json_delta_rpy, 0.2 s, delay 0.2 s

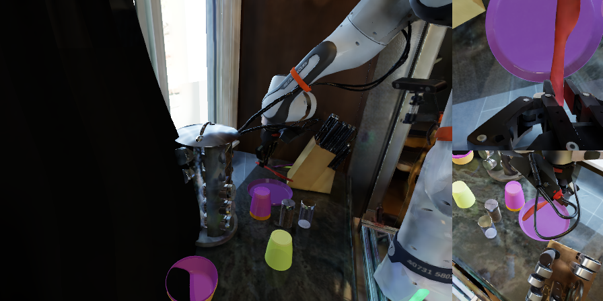R 459 -250 133, 13 -3 -99, 28 96 1, 16. Camera 255 538 532, 39 -83 -40, -90 -43 1

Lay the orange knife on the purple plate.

{"arm": {"position": {"x": -0.3, "y": 0.4, "z": -14.9}, "rotation": {"roll": 0.2, "pitch": 0.0, "yaw": 0.1}, "grip": 0.00}}
